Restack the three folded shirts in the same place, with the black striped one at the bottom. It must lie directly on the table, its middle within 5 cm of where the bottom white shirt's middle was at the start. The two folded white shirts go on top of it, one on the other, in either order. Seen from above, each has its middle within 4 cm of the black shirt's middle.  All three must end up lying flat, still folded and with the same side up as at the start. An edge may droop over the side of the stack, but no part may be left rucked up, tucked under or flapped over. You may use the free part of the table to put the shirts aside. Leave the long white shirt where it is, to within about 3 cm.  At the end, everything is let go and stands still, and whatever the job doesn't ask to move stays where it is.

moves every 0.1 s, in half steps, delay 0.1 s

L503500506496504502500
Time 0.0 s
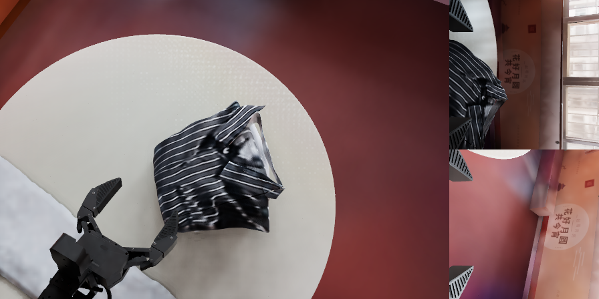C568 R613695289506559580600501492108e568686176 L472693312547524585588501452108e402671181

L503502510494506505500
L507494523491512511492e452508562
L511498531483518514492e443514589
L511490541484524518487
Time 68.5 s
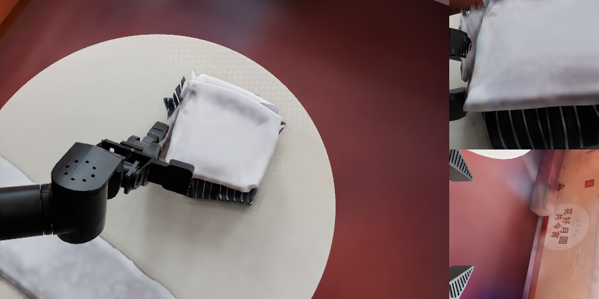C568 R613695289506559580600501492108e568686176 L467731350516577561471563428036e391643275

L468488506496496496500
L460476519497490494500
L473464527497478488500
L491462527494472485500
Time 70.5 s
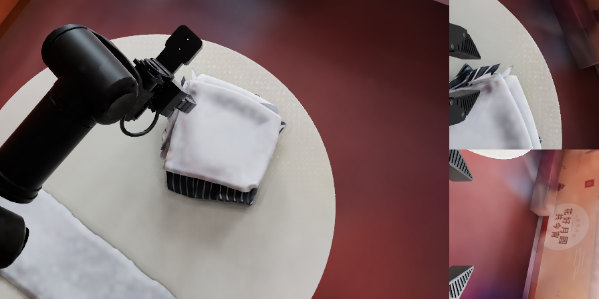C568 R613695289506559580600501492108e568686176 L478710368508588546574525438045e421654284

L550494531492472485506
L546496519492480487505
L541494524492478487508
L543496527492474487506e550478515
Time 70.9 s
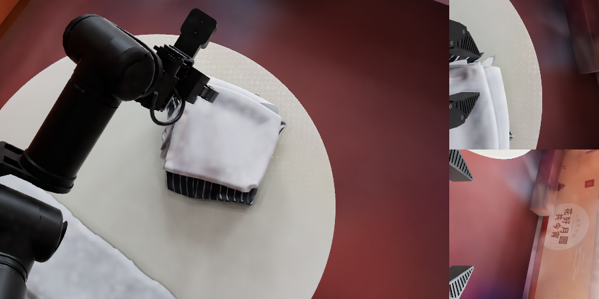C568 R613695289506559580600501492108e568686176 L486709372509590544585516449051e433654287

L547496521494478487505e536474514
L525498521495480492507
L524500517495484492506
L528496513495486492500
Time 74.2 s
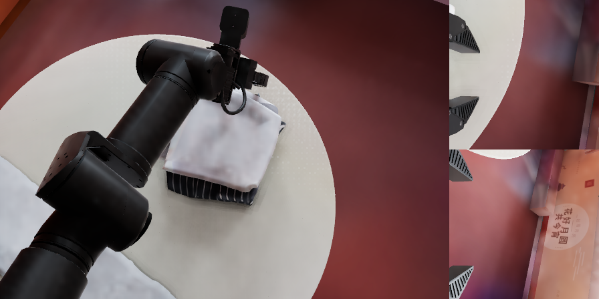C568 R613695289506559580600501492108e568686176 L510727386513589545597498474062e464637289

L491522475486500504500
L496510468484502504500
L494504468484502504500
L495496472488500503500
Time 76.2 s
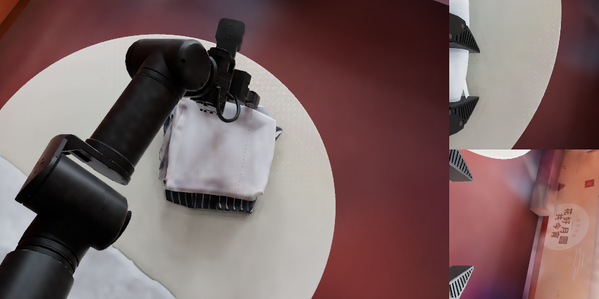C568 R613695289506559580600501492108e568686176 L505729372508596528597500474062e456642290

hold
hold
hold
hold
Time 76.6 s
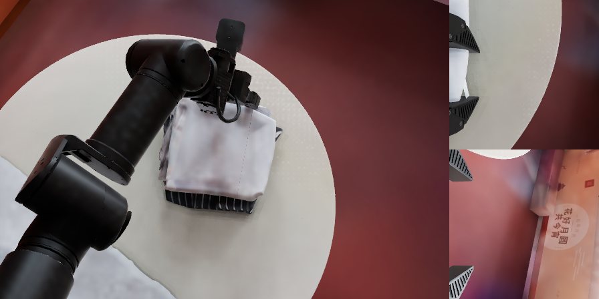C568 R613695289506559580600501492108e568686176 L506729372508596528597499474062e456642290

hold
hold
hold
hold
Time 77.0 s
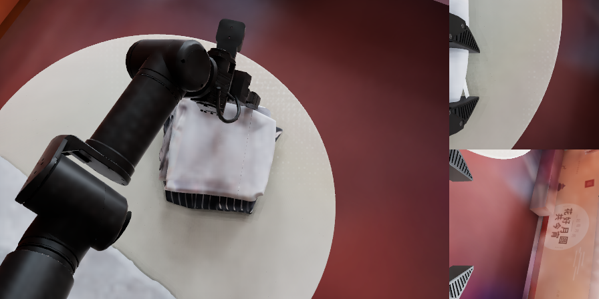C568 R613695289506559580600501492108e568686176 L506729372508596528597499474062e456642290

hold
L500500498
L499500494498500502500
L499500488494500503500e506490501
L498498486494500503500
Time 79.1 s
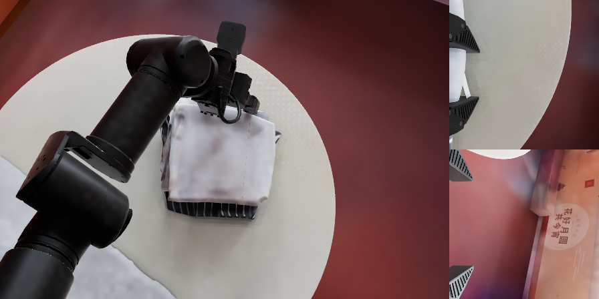C568 R613695289506559580600501492108e568686176 L505729369506597524597500474062e457640290

L506474532510500497500
L501450528508500497500
L496432523506500499500
L495416511504500500505
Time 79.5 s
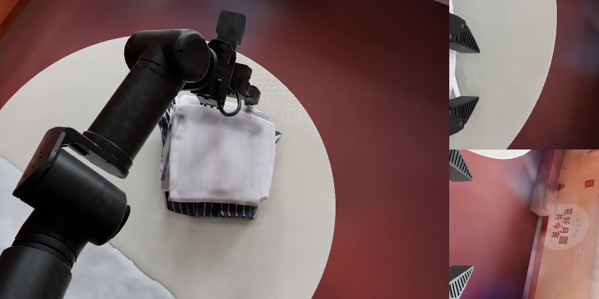C568 R613695289506559580600501492108e568686176 L505722373507596528597500474062e456639291

L490410499500500500505
L480412480494500499514
L470416465490500501512
L463418454486500502523
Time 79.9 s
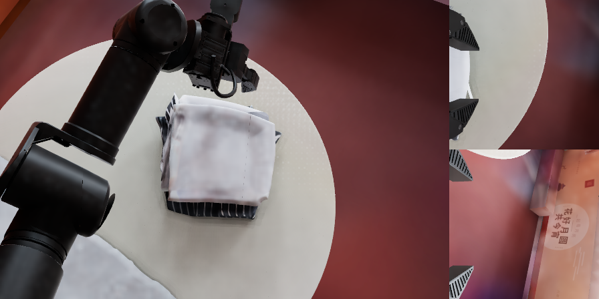C568 R613695289506559580600501492108e568686176 L501705370505597526597502474071e451638292

L459424442482500502518e437492509
L463428442482500500524e389462518
L436434433481500512517e362422521
L436454429479502514515e381424515
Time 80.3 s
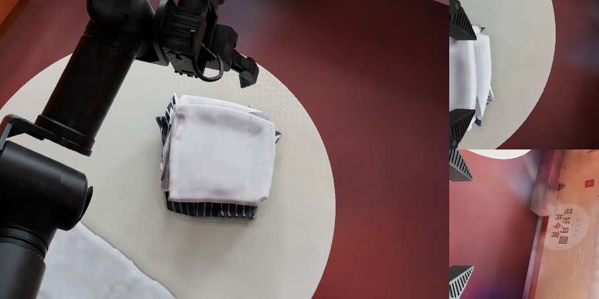C568 R613695289506559580600501492108e568686176 L498689364509598519597496474096e442636294

L436476429478500517509e404432509
L444500452486498516500e442458502
L471508489499500512500
L500504498
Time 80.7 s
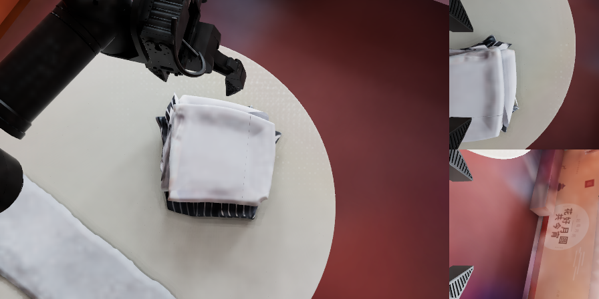C568 R613695289506559580600501492108e568686176 L489684355503599510597499475108e428626295

hold
hold
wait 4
L492506497497500494492
L483514494495500489491
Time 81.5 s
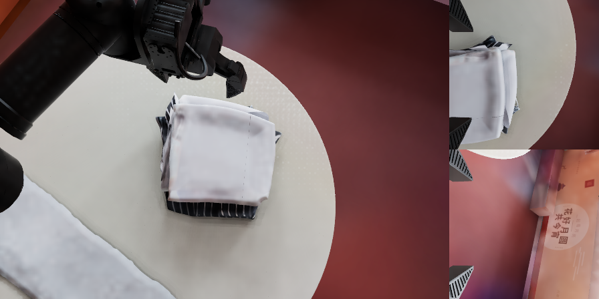C568 R613695289506559580600501492108e568686176 L490684354503599510597500474108e427626295

L462530488492498479471
L454542483489498473474e426510482
L443548480487498471460e425510478
L441546478487498471468
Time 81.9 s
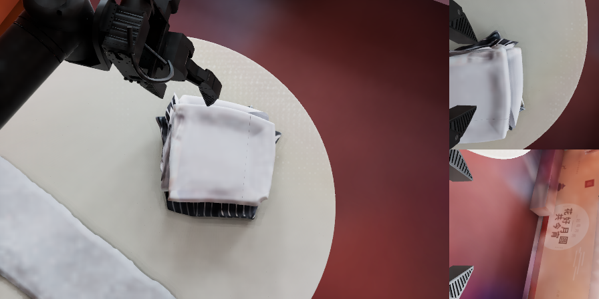C568 R613695289506559580600501492108e568686176 L483690352519598504595483476080e417629293

L460534484490498479478
L458534487490498479466
L460536482487498471472
L453534489490494479480
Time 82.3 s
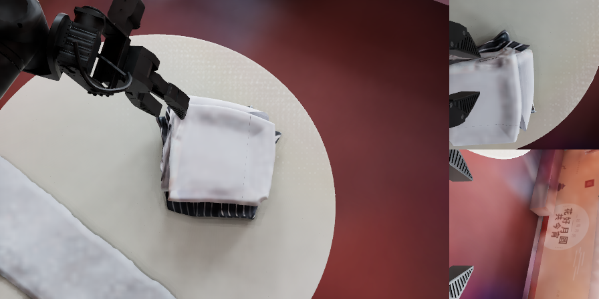C568 R613695289506559580600501492108e568686176 L474698348536593496591464477042e409632289

L462534488490496479473
L466540482489500471479
L471532489490496481485e485500494
L489532493495496489487e487498495
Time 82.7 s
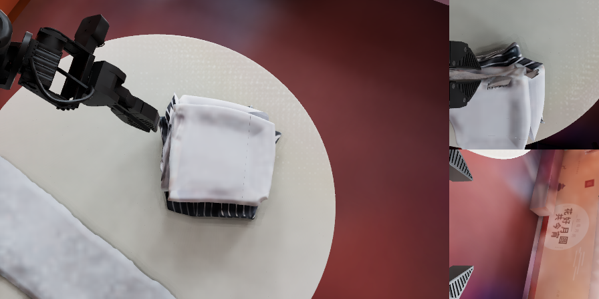C568 R613695289506559580600501492108e568686176 L466706346550586490584449482011e406636287

L493550493497500492491
L499566488
L511566493
L511540495
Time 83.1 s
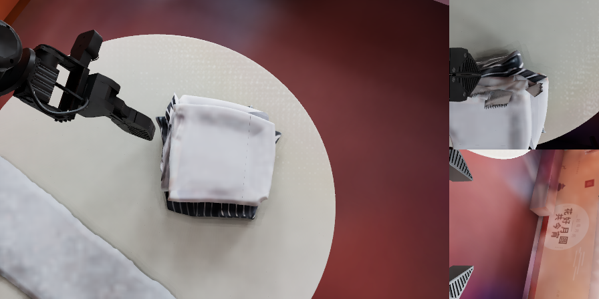C568 R613695289506559580600501492108e568686176 L465716345554583490582445484000e405637286

L513526492
L520524496
L529520491
L533508490e502498502
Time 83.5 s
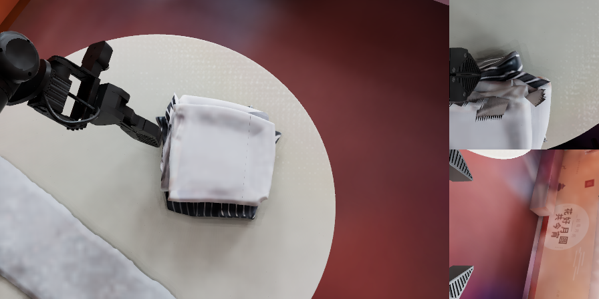C568 R613695289506559580600501492108e568686176 L468722344554584489582445484000e407640286

L522500496e498490502
L513502494
L514500496
L518498496
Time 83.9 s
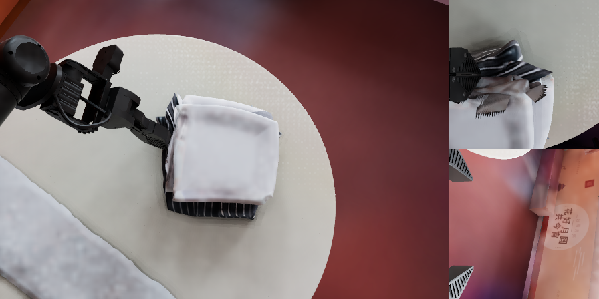C568 R613695289506559580600501492108e568686176 L472723343554584489582445484000e408640287

L517500494
L521498494
L522498496
L516496496
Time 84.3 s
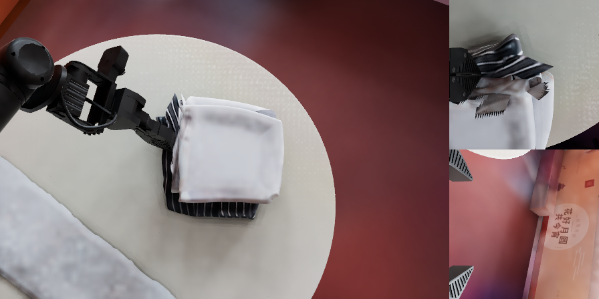C568 R613695289506559580600501492108e568686176 L475723343554584489582445484000e408640286

L512496497
L512496497
L510498497
L506498497e498492502
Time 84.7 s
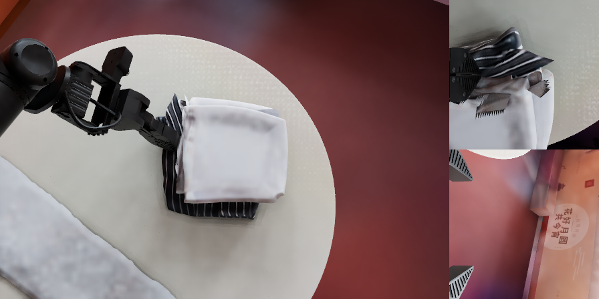C568 R613695289506559580600501492108e568686176 L476723342554584489582445484000e408641286

L504498500e498490502
hold
hold
L502496500
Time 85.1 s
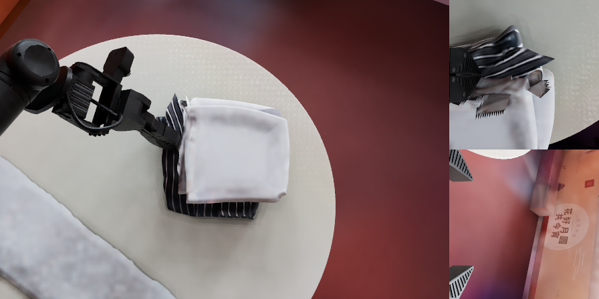C568 R613695289506559580600501492108e568686176 L477723342554584489582445484000e408640287

hold
hold
L492496501
L482494502
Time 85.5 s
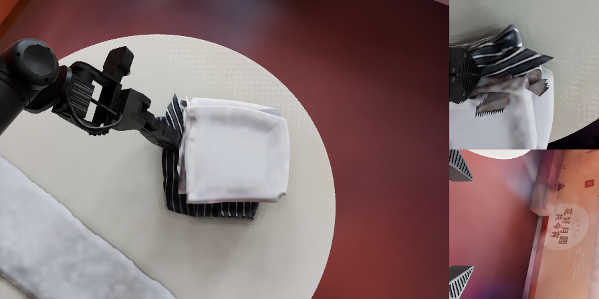C568 R613695289506559580600501492108e568686176 L477722342555583489582444484000e408639287

L462476506
L451458509
L455432511502500504514
L467414510503500506507
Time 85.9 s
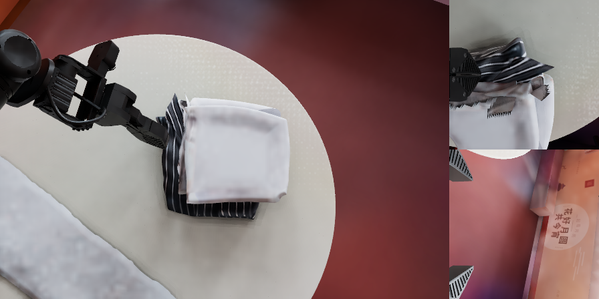C568 R613695289506559580600501492108e568686176 L470716342554583488582445484001e405636286

L494406501506500513527
L513410491509498523523
L533420474509500531540
L542426465510502537540
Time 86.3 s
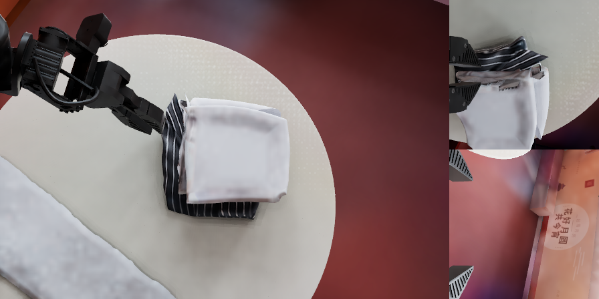C568 R613695289506559580600501492108e568686176 L469698342544590493588456484027e399629285

L548428462510504537540
L547428467512504535540
L538446476509502525540
L528464483506502517537
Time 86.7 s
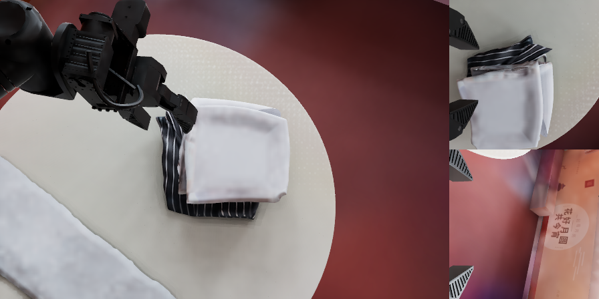C568 R613695289506559580600501492108e568686176 L478685336520598499596480482077e399623286

L507486493503500510524e509476507
L504494498502502502512e502482502
L496500502
hold
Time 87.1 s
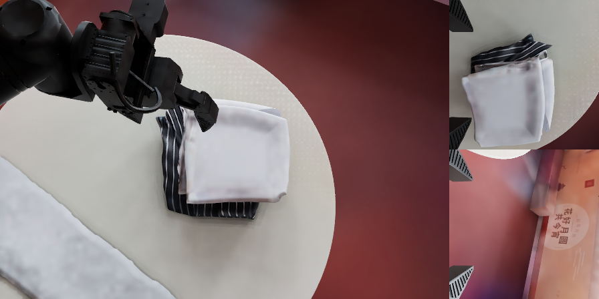C568 R613695289506559580600501492108e568686176 L480681334515599501597486481108e401619287

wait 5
L502502496500506502500
L505506491502510502500
L510512483504520504491
L515518472505530506491
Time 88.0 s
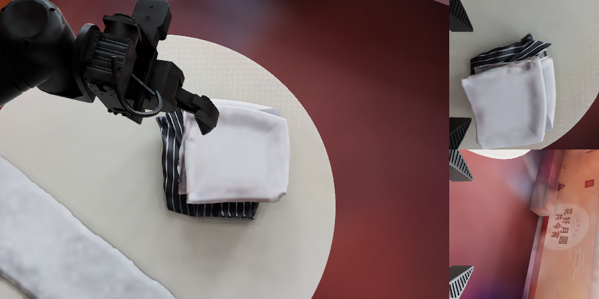C568 R613695289506559580600501492108e568686176 L481682334513599501596487475108e402619287

L520524466507536505485e519486510
L518526466507538505489e519486510
L515522468507538507486
L521520468507538507491
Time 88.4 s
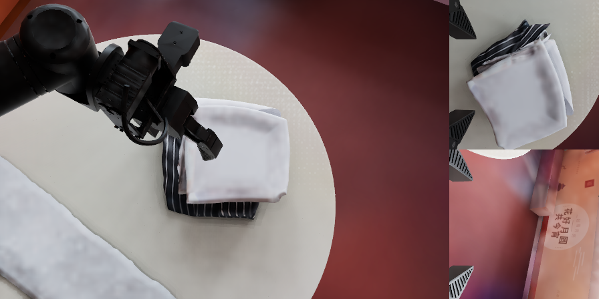C568 R613695289506559580600501492108e568686176 L484687327510599503587493451093e405618289

L520522466507538505487
L522522465507538505491
L522522465509538505487
L524522463509538505490
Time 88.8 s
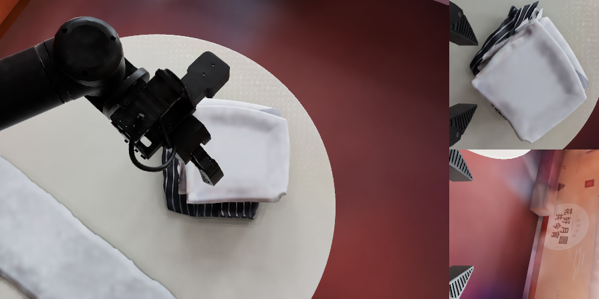C568 R613695289506559580600501492108e568686176 L487691321507600507571500430079e410619291

L522522463507538505487
L522522463507538505490
L522520463507538505487
L524522463507538505490e527500507
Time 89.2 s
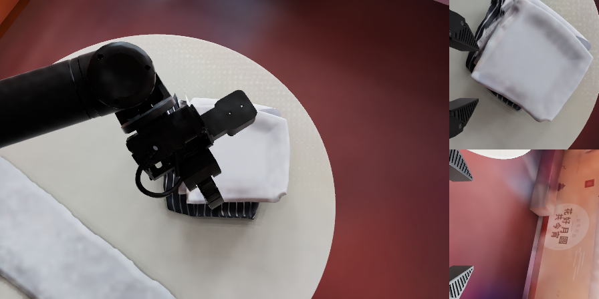C568 R613695289506559580600501492108e568686176 L491696315504599511549508413065e415621293

L524522463507538505487e527498507
L518520464507540505491
L520522464507540505487
L524522463507538505490e529506505
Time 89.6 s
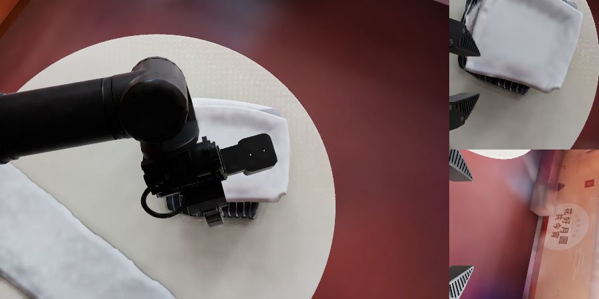C568 R613695289506559580600501492108e568686176 L495701308504599516523514404051e421623294

L524522461507538505486e529500505
L520520466507538505490
L517530470505530506490
L515540474504524504494
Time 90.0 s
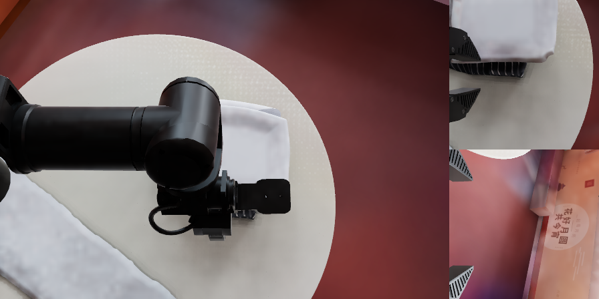C568 R613695289506559580600501492108e568686176 L499705302505598519498520402037e426625295

L506552485502514502500
L501560490498506502500e500512498
L500552504e500494500
L498536518
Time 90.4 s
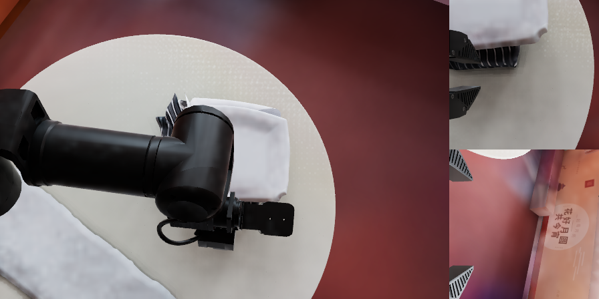C568 R613695289506559580600501492108e568686176 L501716300505598520489520403033e428628295

L501516526
L503508528
L504500532e505458506
L503500530e507452505
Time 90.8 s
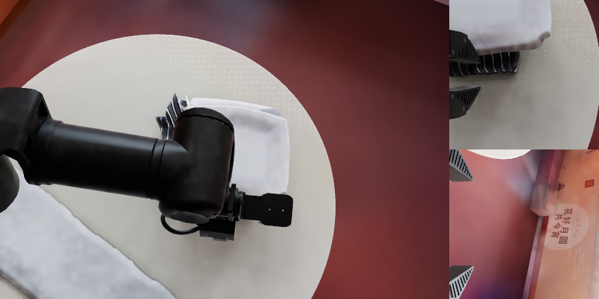C568 R613695289506559580600501492108e568686176 L502719305505598519489520403033e429625295

L498498536
L500500534
L503500530
L505500526e506476501
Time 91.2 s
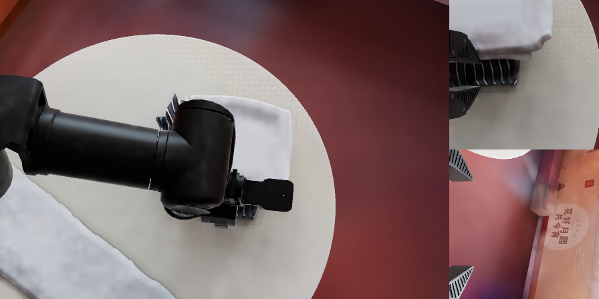C568 R613695289506559580600501492108e568686176 L502719311505598520489520403033e430620296

L502500520e506474501
L500498518
L500500516
L502500518
